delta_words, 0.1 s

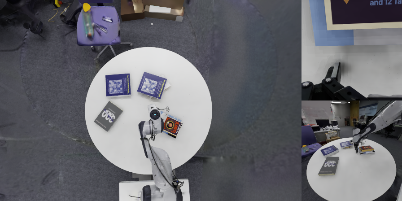R 30 1168 -14, 1 100 -1, -47 -1 -88, 88. Camera 1168, 0 99 10, 100 0 0

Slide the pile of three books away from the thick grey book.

R right 1 up 4 near 7 tipaway 0 open 1
